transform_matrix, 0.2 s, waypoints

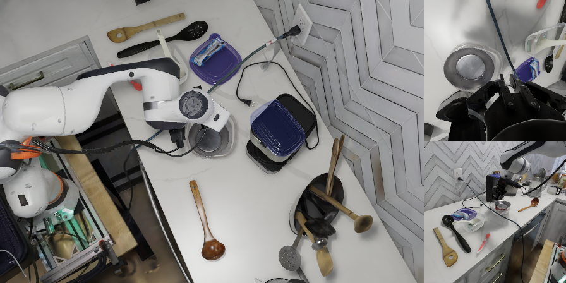R 568 -87 134, 23 28 -93, 30 89 34, 21. Camera 322 -525 1366, 16 25 -95, 84 -54 0
matrix: -0.926 0.297 0.231 0.568 0.356 0.892 0.280 -0.087 -0.122 0.341 -0.932 0.134; gripper: 0.021

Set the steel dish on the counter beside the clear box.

matrix: -0.903 0.349 0.250 0.542 0.415 0.857 0.304 -0.120 -0.108 0.378 -0.919 0.132
